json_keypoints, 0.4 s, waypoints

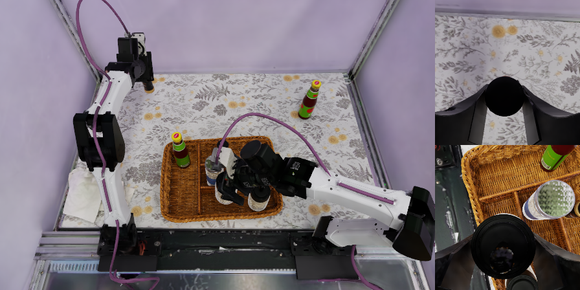R 134 -3 182, 17 76 -63, 98 -22 0, 66. L 579 296 183, 78 2 -63, 3 -100 0, 40. Camera -183 2 953, 51 2 -86, 0 -100 -2
{"right": {"points": [113.5, -94.6, 257.7, 92.3, 6.1, 182.5, 175.9, -12.7, 182.5]}, "left": {"points": [485.6, 293.4, 259.1, 579.6, 266.1, 183.5, 577.7, 326.3, 183.3]}}

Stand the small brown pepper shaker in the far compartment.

{"right": {"points": [115.0, -91.4, 202.9, 113.9, 5.8, 129.1, 157.1, -3.7, 129.2]}, "left": {"points": [488.4, 293.3, 252.1, 581.0, 285.6, 175.5, 580.5, 305.6, 175.5]}}
